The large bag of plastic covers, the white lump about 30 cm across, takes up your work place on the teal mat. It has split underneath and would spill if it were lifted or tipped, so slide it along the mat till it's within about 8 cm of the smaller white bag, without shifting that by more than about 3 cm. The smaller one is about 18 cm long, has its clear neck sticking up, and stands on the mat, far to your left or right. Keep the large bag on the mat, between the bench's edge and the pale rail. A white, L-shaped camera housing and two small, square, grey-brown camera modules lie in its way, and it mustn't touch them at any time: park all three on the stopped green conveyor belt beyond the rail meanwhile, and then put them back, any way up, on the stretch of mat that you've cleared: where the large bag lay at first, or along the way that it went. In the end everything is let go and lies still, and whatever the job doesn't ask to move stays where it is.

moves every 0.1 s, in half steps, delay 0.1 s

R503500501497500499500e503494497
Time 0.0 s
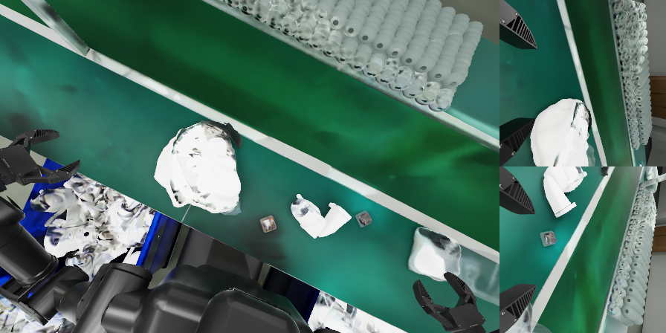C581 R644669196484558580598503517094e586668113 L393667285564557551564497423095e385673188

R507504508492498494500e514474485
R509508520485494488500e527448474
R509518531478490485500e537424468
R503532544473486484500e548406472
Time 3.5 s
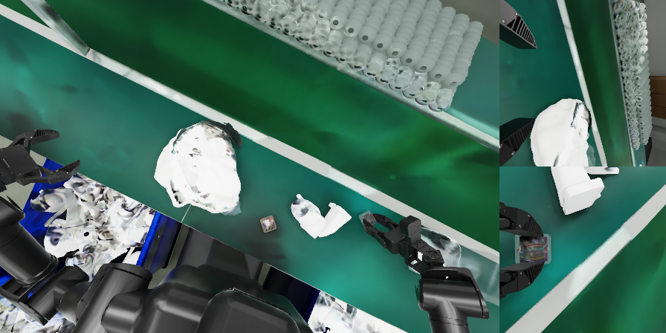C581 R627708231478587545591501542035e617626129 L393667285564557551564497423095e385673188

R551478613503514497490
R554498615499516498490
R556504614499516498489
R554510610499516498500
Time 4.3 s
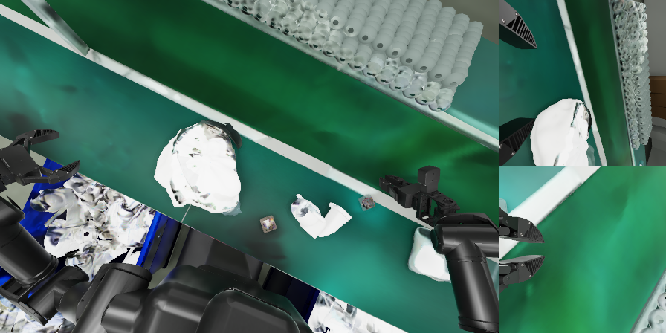C581 R641705265486586548596500527019e624620163 L393667285564557551564497423095e385673188

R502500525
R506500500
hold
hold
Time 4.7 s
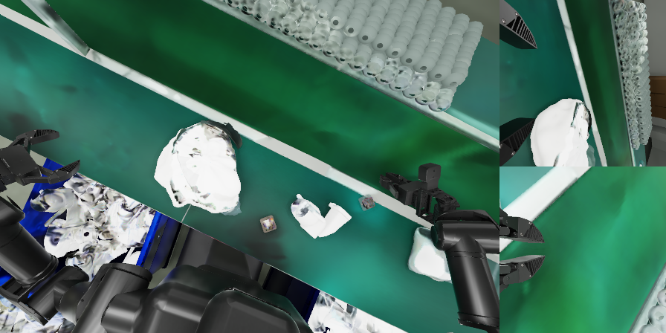C581 R642705268487586549596500527019e623620165 L393667285564557551564497423095e385673188

R496498478500498500510
R491496457500496500510
R478492425500494500529
R466488406500490500524
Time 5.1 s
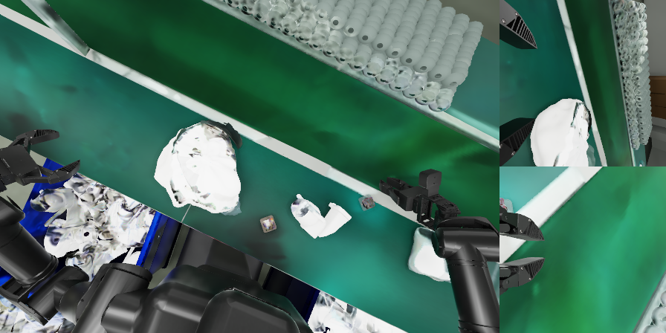C581 R641705261486586548596499528029e623621158 L393667285564557551564497423095e385673188

R464488398500490500538
R465488402501490502527
R472488427503492501527
R480490450502494499516
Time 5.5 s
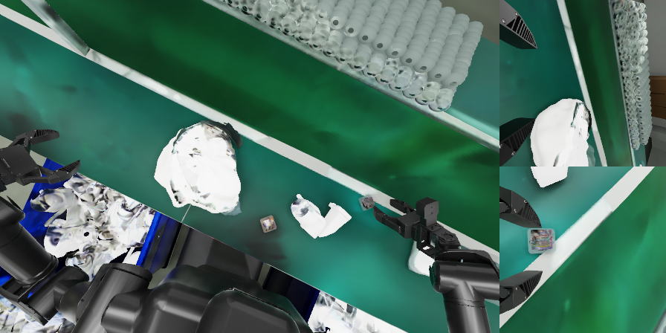C581 R636704240483587547594500534067e621624137 L393667285564557551564497423095e385673188

R486492478500496500509
R494496496
R497496503
R497498503
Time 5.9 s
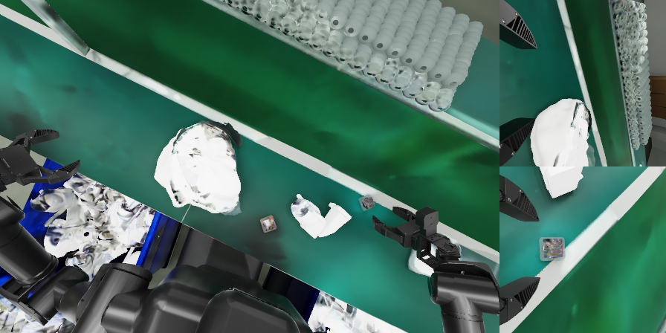C581 R634703236483587547594500535080e619625131 L393667285564557551564497423095e385673188

R496498501
R496498501
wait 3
R495516510
R493532522
R489552527500498500500
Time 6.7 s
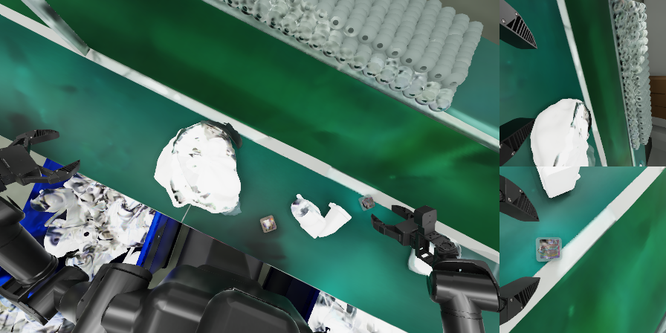C581 R633704238483586547593499536080e619625133 L393667285564557551564497423095e385673188

R490562531
R491556522498498501483
R495544515498498501483
R502522506500500500460
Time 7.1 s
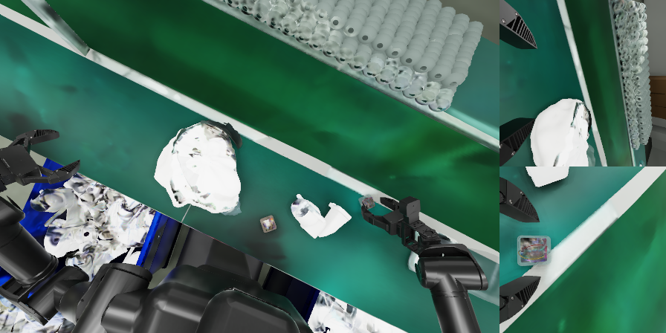C581 R630714244481586547593499537073e622624141 L393667285564557551564497423095e385673188

R504508499499502498460
R506500498499502498460
R499500498500500500476
R500500500500500500483
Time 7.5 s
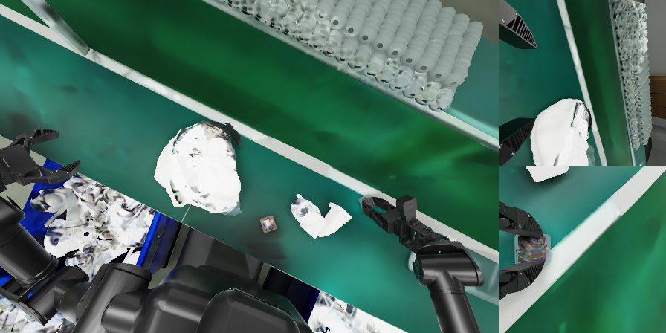C581 R630716244482586547593499537036e622624142 L393667285564557551564497423095e385673188

R500500500500500500483
R500500500500500500483
R500480500
R500460500
R514436527502502499490
R523426547502504499490
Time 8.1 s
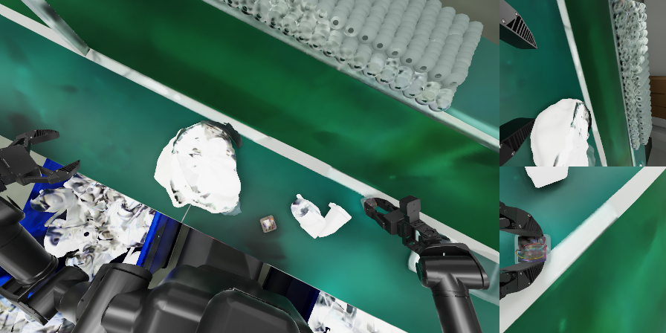C581 R630711244482587546593500537036e622624143 L393667285564557551564497423095e385673188

R542450583502510499490
R555480601502514499490
R559508600499516498490
R558526592498516501490
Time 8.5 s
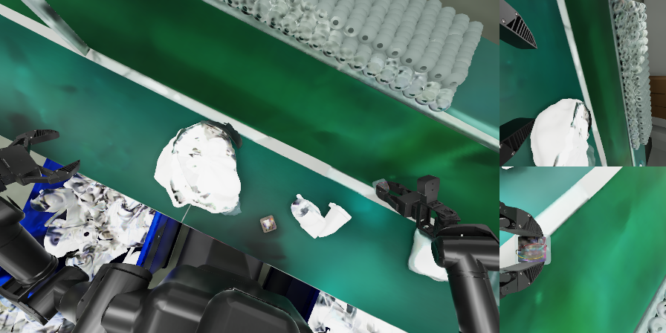C581 R638702262485586549595500530036e624620156 L393667285564557551564497423095e385673188

R540544558498510501490
R526556525
R514554504
R506542498
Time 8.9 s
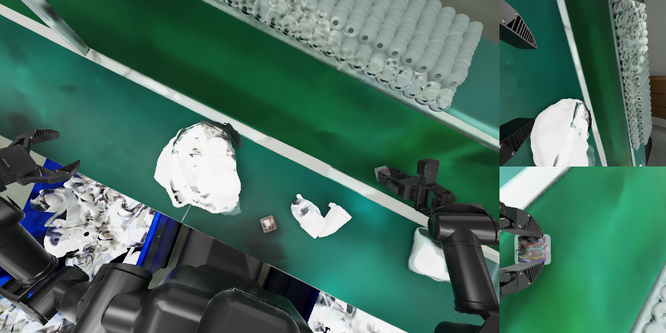C581 R644710273487586549597500525036e623621172 L393667285564557551564497423095e385673188

R503524497499500498525
R503512497499500498525
R502504499500500500521
R502504499500500500509
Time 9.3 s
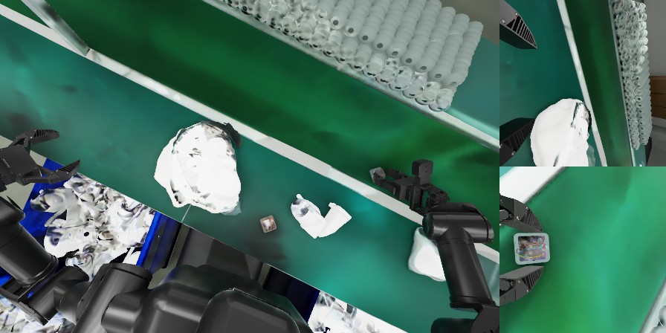C581 R645714272487586549597500525054e622623173 L393667285564557551564497423095e385673188

hold
hold
hold
R502480499
R500458500
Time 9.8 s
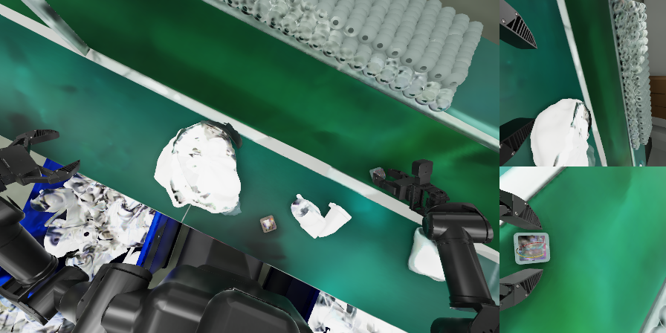C581 R645714272487587549597500525060e622622172 L393667285564557551564497423095e385673188

R481432488500506500500
R463420475498514501500
R433436454496528501506
R410458439494542502506
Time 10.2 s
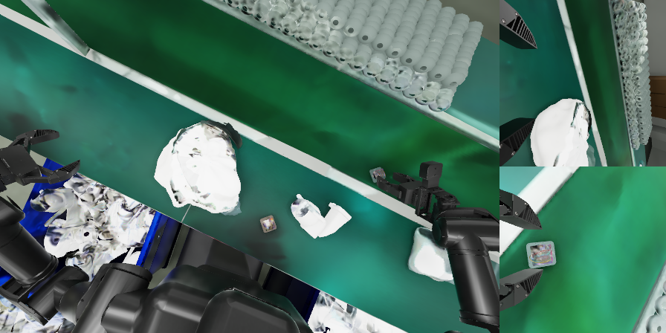C581 R641703267493588548599500515060e623619165 L393667285564557551564497423095e385673188

R397476424491542503509
R402478427491540503506
R437486455494522502500
R438488452494524502505
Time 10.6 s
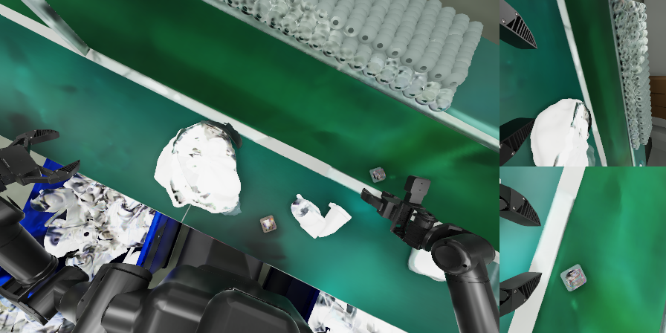C581 R623699253505591542599502485069e623619152 L393667285564557551564497423095e385673188

R420482435492538503500
R400486421491540503507
R399488419490542501506
R404492422491538503507
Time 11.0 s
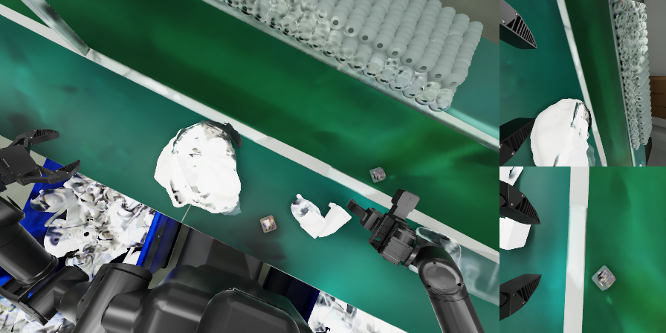C581 R608695240515593534590501456074e622622143 L393667285564557551564497423095e385673188

R409492429491534503505
R432494446492526503505
R445496460495516504500
R474498480498508501500
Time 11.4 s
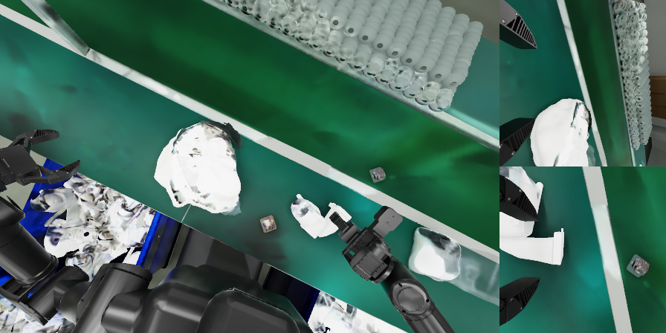C581 R593693227521595524577499436081e621623139 L393667285564557551564497423095e385673188

R488500491
hold
hold
hold
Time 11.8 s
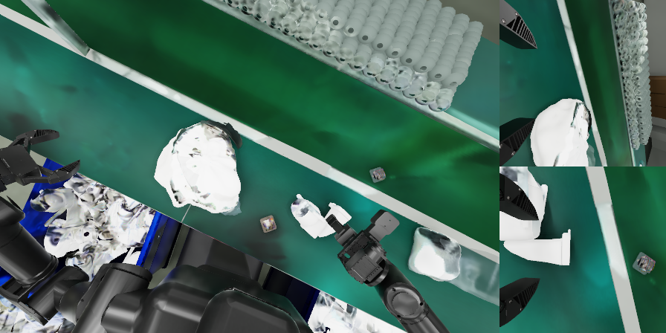C581 R591693225521595524576499435082e621624138 L393667285564557551564497423095e385673188

R504516501500502500500
R510534503501504502500
R515560507
R519578512498504501500
R517576511496504501492
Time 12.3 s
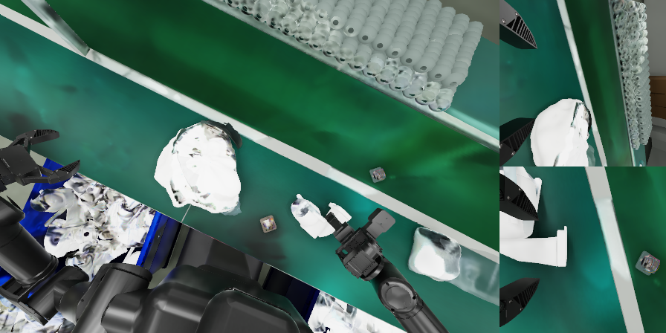C581 R593702227521595524575501433082e621624140 L393667285564557551564497423095e385673188

R514564510496502501492
R513550508498500501489
R511542507500500500493
R506520504500502500460
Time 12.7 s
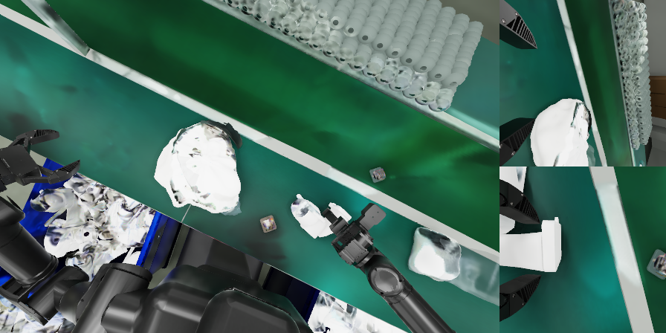C581 R596714229521595523574500433073e623625145 L393667285564557551564497423095e385673188

R502504499500500500460
R502498499500500500460
R504500499499500498469
R504500499499500498469
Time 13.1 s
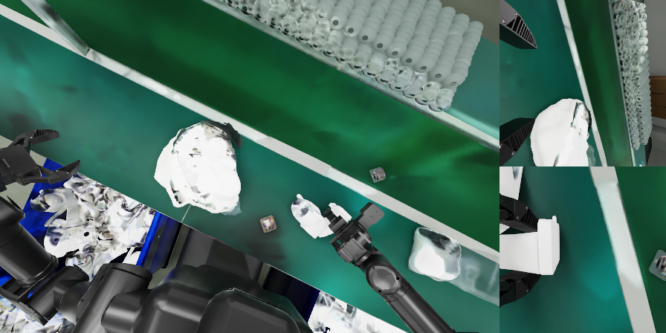C581 R596715230520595524574501433052e623625146 L393667285564557551564497423095e385673188

R503500497497500499469
hold
hold
hold
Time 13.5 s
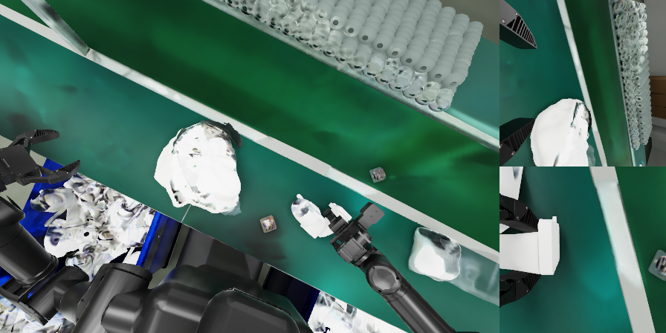C581 R596715230521595523574500433052e623625146 L393667285564557551564497423095e385673188

hold
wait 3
R503478501
R503454501
R502424535
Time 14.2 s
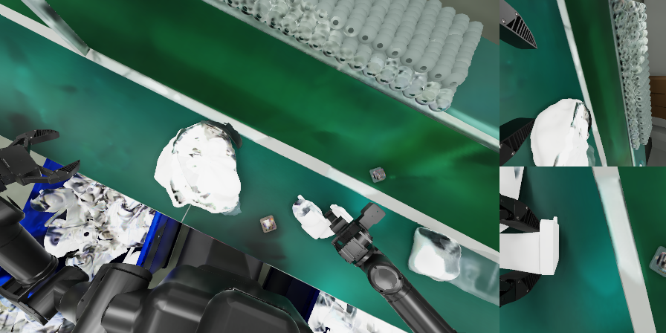C581 R597713228522595520574498432052e623625147 L393667285564557551564497423095e385673188

R500404566507498502490
R514432610508498499490
R521470635506498500490
R523490642
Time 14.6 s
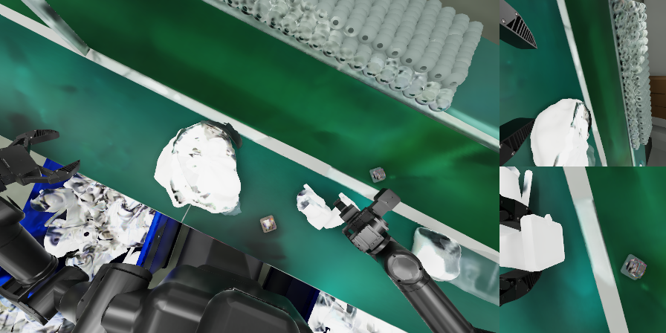C581 R600701242521595521574498433050e623621156 L393667285564557551564497423095e385673188

R525492642
R523494641504498501490
R523496641
R522498639
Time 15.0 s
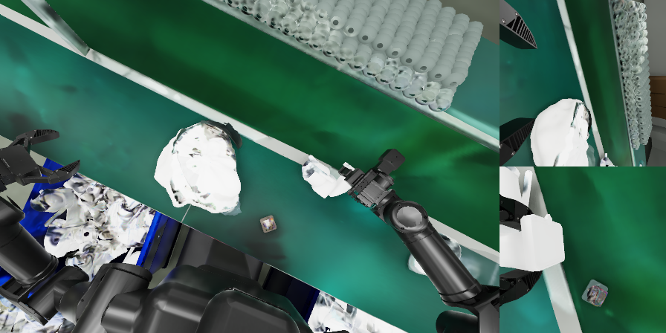C581 R605701270522595522575498433050e620617181 L393667285564557551564497423095e385673188

R524496640503498501490
R523506636
R524514632
R514542586
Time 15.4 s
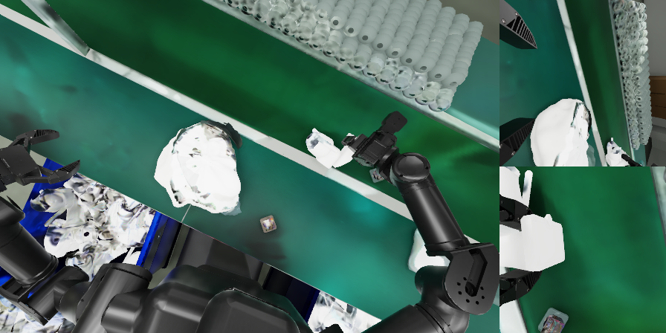C581 R610702297521595522576498435050e608618204 L393667285564557551564497423095e385673188

R507562544
R502562512
R491548503
R484530502501496502524
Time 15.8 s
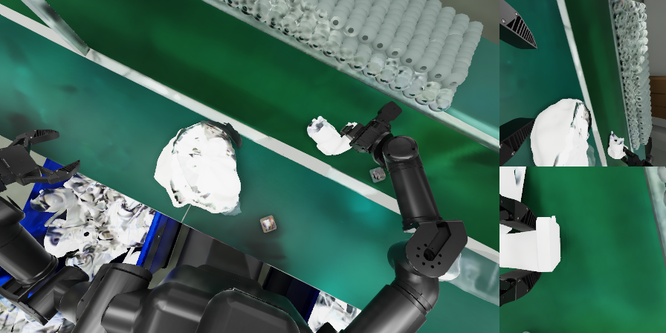C581 R614711306522595523574499433051e598624215 L393667285564557551564497423095e385673188

R482518502501496502524
R482508502501496504521
R487502505501498504510
R489500506
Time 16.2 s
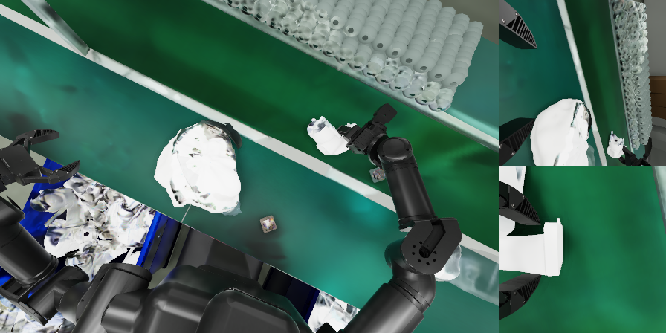C581 R613714306522595523575499434073e597626216 L393667285564557551564497423095e385673188

R489500506
R492500503
R494500502
R496500501
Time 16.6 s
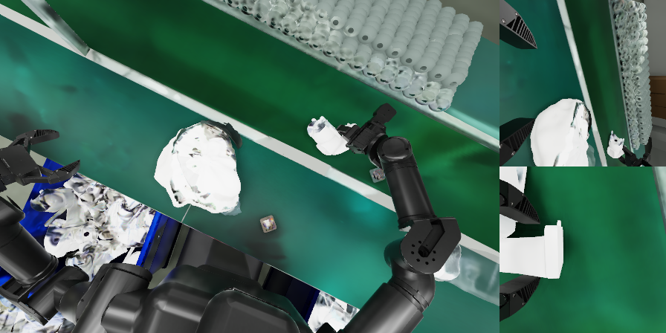C581 R612714306521595523575499434074e597626216 L393667285564557551564497423095e385673188

hold
hold
R494478494
R490454489
R481414483502500499505
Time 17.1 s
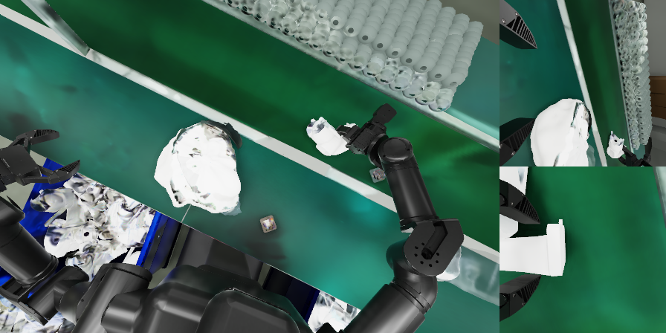C581 R611712305520595522575499434074e599624214 L393667285564557551564497423095e385673188

R476388479502500499505
R454394459502488499507
R438414439504480499505
R419462414503470501500
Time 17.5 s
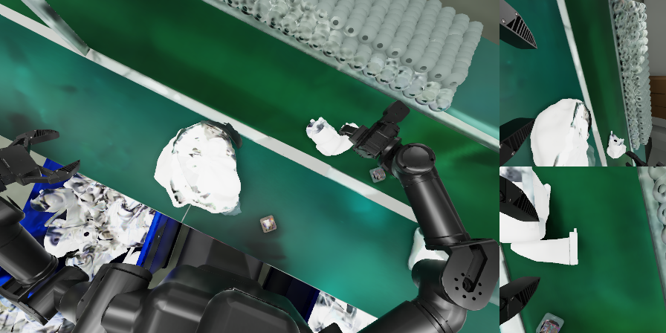C581 R605693298520595524578499437080e608615204 L393667285564557551564497423095e385673188

R410498403503462501500
R407518395500460500500
R407516395502460499500
R408516397502460499500
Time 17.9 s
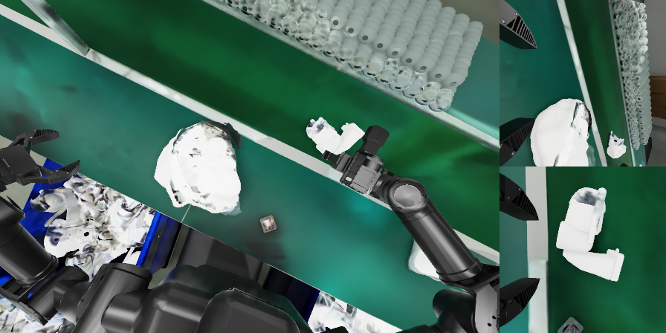C581 R587692278513595529591500459082e617613189 L393667285564557551564497423095e385673188

R407516395500462500500
R409516394500462500500
R411518394502462499500
R409520392500460500500
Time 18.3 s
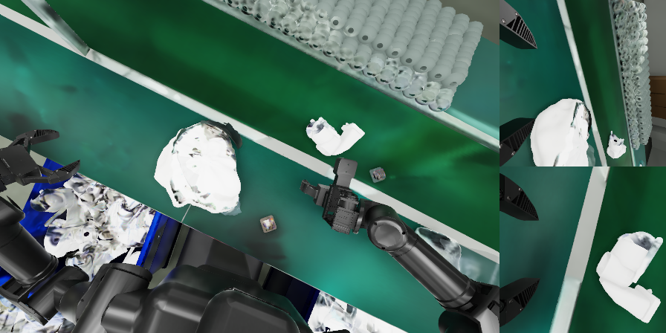C581 R569695257505594533599500485082e621615179 L393667285564557551564497423095e385673188

R408520391500460500500
R410518392500462500500
R410518390500462500500
R415516399500464500500
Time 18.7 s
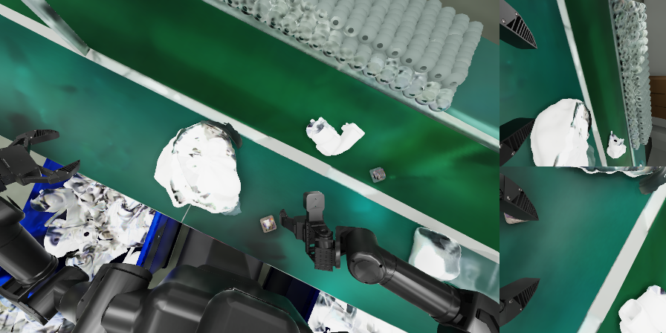C581 R551699236496594534599500513082e622618175 L393667285564557551564497423095e385673188

R419516404500466500500
R440512426500474500500e495528521
R454510442498480501500e495526517
R478504474500490500500
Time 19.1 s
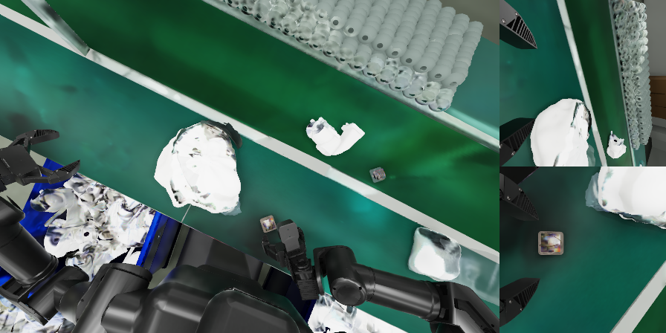C581 R536702219489594533594499533082e621622178 L393667285564557551564497423095e385673188

R492502490
hold
hold
hold
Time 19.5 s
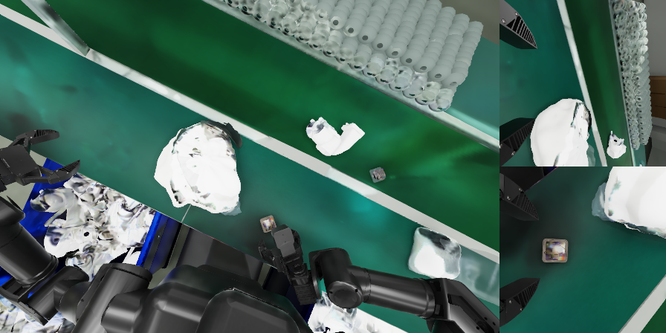C581 R534702217488594532593500536082e621624179 L393667285564557551564497423095e385673188

R498516511
R497534520500504500500
R495554527498508501500
R494564532498508501500
R495558523498504501481
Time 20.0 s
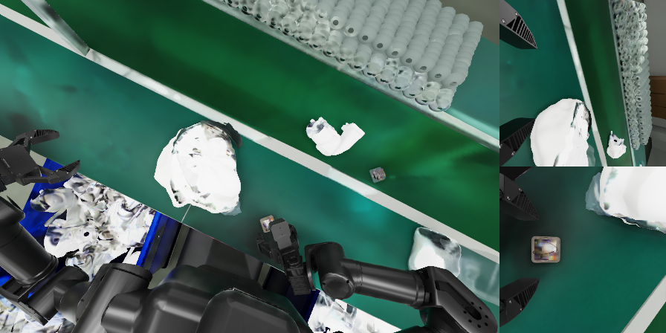C581 R533709222488593534594500534082e619628183 L393667285564557551564497423095e385673188

R496546514498502501481
R499524504497502499460
R503506501499502498460
R501500502500500500460
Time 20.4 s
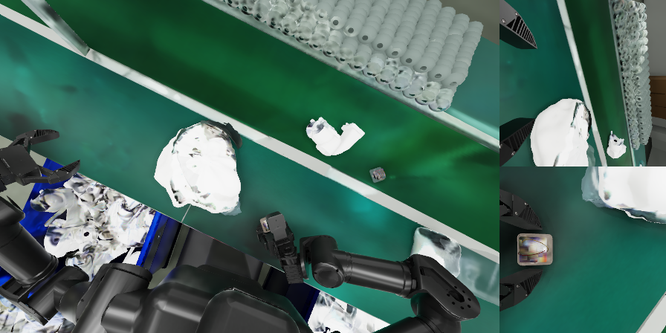C581 R533716225489594533595500532052e617632187 L393667285564557551564497423095e385673188

R500500500500500500474
R502500499500500500483
R502500499500500500483
R500500500500500500483
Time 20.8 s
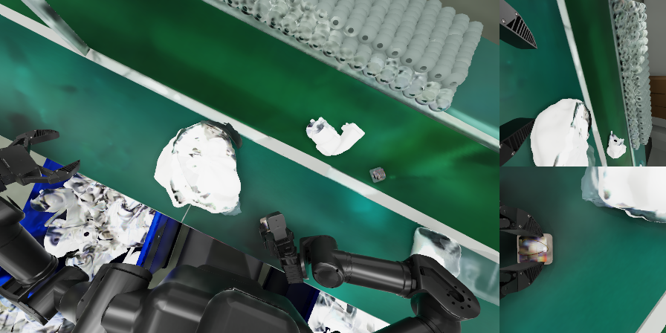C581 R533716225489594533595500532035e618631187 L393667285564557551564497423095e385673188

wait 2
R500478500
R500454500
R530434523502504499490
R557426541502510499490
R590450568504518501490
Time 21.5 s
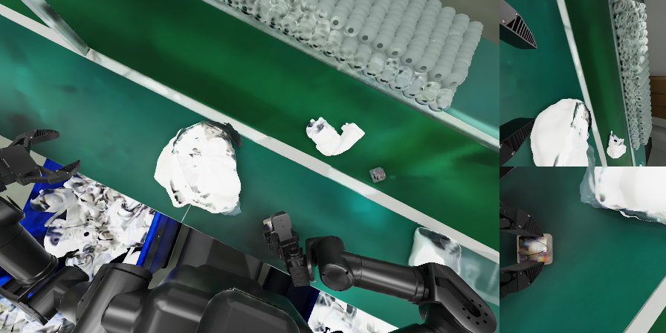C581 R536707225490594531595501530035e619626183 L393667285564557551564497423095e385673188

R609480580506520500490
R622498580503524497490
R619498578501524497490
R619498578502524499490
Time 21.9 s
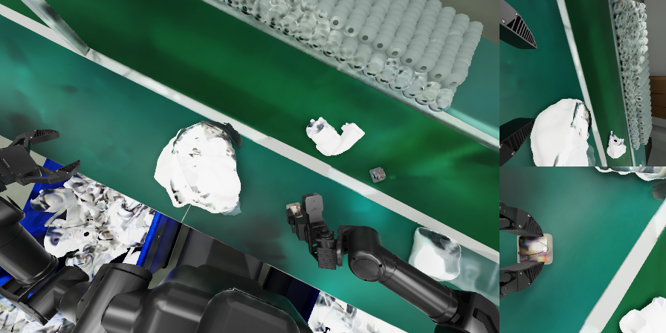C581 R557704239494594534598500517035e623620172 L393667285564557551564497423095e385673188

R621498578502524499490
R621498576502524499490
R621498576501522497490
R619498577499522498490
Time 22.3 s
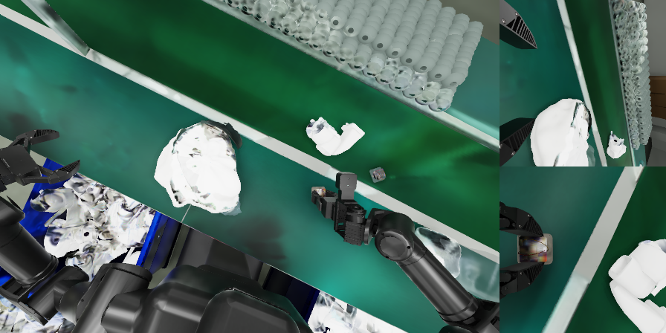C581 R581704254499594534600500502035e623619170 L393667285564557551564497423095e385673188

R619498577502524499490
R621498576502524499490
R620498574499522498490
R617502573501522497490
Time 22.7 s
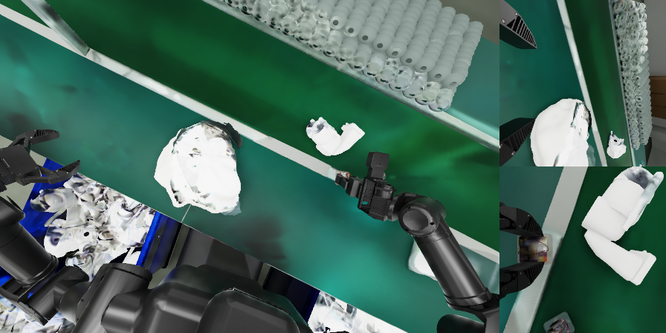C581 R604704269504594534599500486035e621618177 L393667285564557551564497423095e385673188

R617508571502524499490
R584536544500518500490
R553556524499510498490
R521558505
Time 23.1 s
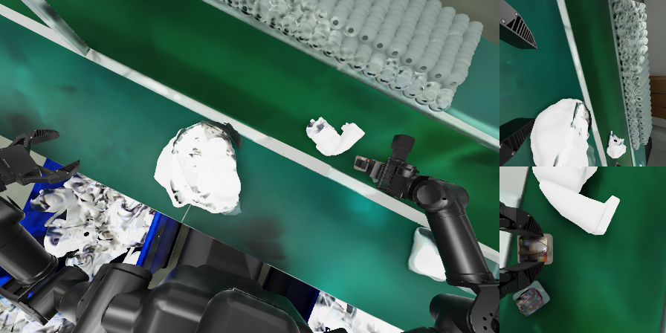C581 R623708281509594534597500474035e618618187 L393667285564557551564497423095e385673188

R507542502
R503524501500500500525
R502510499500500500525
R503502501500500500522
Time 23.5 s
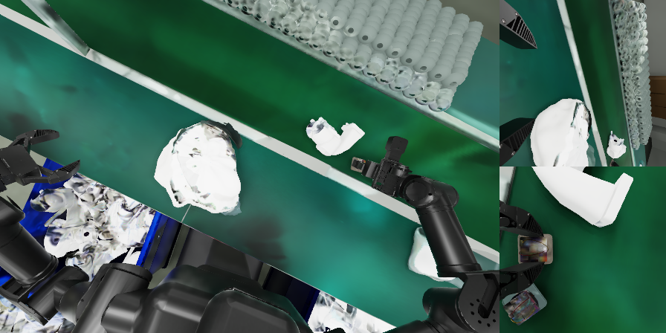C581 R625716282509594533596500474044e617621190 L393667285564557551564497423095e385673188

R501502502500500500509
hold
hold
hold
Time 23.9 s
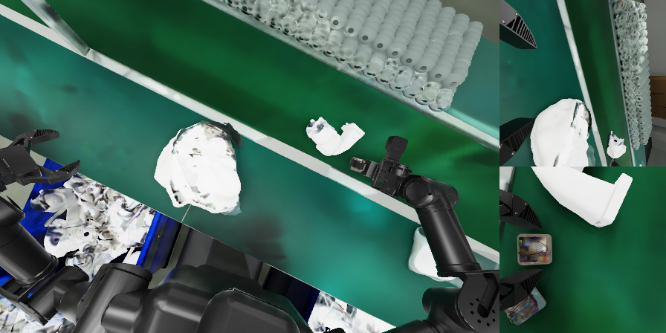C581 R625716282509594533596500474060e617621190 L393667285564557551564497423095e385673188

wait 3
R500482494500500500505
R498466488500500500505
R494442483500500500511
R489428481501500502509
R491436486503500501510
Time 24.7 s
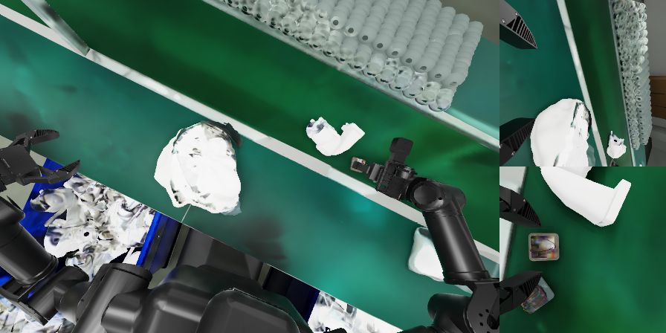C581 R625709278510594532596499473067e618618187 L393667285564557551564497423095e385673188

R494452489502498499507
R494474494
R496488501
R496496501
